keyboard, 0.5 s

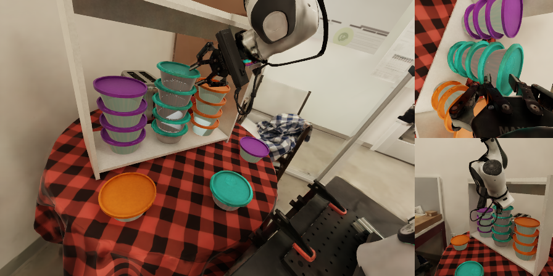R 1 166 590, -70 65 31, -60 -76 25, 44. Camera 494, 13 56 82, 97 -24 0

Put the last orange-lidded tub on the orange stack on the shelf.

> d14 r12 s15 q1
